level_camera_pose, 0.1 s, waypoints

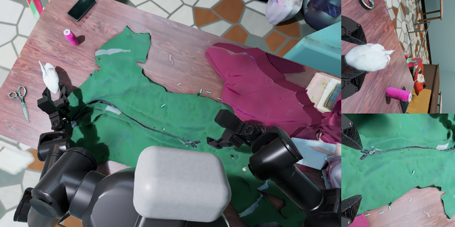R 166 975 125, -39 88 25, 54 0 84, 85. L -536 1105 334, -39 37 84, 91 0 42, 48. Camera 1185, 0 98 18, 100 0 0
R542744281461588525554500584085 L366776334461537584591500542048

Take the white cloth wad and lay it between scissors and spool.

R542744281460588525554500584085 L365776333460537584590500543007
